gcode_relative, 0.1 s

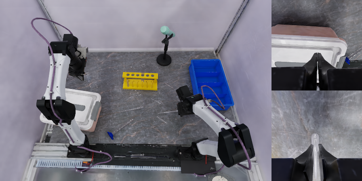R 232 -234 57, 28 -19 -94, -96 -12 -26, 9. L 335 311 247, 24 -1 -97, -7 -100 0, 0. Camera -154 -13 967, 50 4 -87, 3 -100 -4

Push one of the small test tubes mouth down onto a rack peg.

T1 G91 G1 X4.2 Y6.4 Z9.7 A-1.0 B-1.9 C2.9 S0.0
